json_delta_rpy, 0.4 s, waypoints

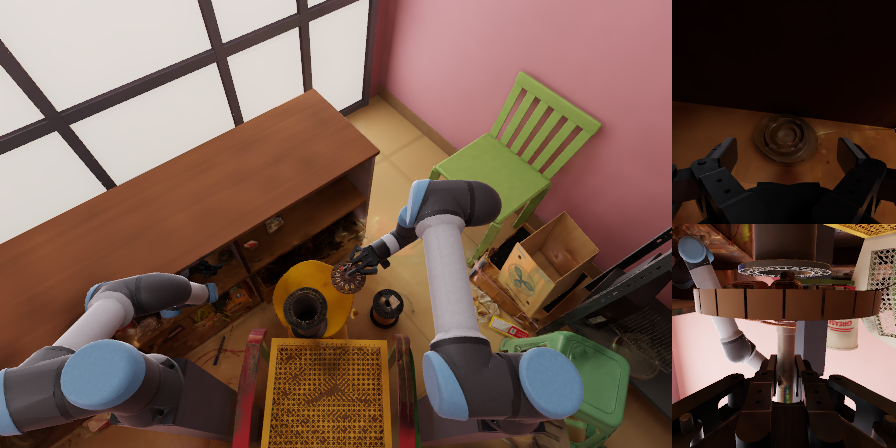R 445 -60 326, -57 82 0, -82 -57 1, 15. L 607 514 53, 60 -56 -57, -68 -73 1, 85. Camera -123 -17 1588, 51 1 -86, 2 -100 0

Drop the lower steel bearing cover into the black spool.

{"right": {"position": {"x": -0.1, "y": 0.0, "z": -0.1}, "grip": 0.00}, "left": {"position": {"x": 33.6, "y": -29.7, "z": -35.7}, "rotation": {"roll": 8.8, "pitch": 9.2, "yaw": 0.3}}}
